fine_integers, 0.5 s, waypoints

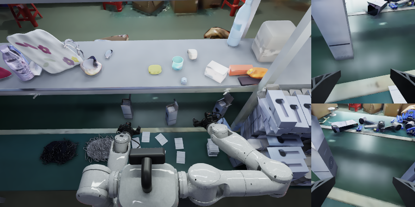R 468 -322 219, 79 19 -58, 24 -97 2, 89. L 472 143 110, 79 -13 -60, -17 -98 -1, 90. Camera -154 -40 1290, 57 1 -82, 0 -100 -2
46752,-32212,21894,-26850,-3380,-13932,8921,47164,14336,10961,27435,-2487,13708,8980

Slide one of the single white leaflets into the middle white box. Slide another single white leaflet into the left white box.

46753,-32212,21894,-26850,-3380,-13932,8921,40297,5537,4877,28550,-1052,12300,8980
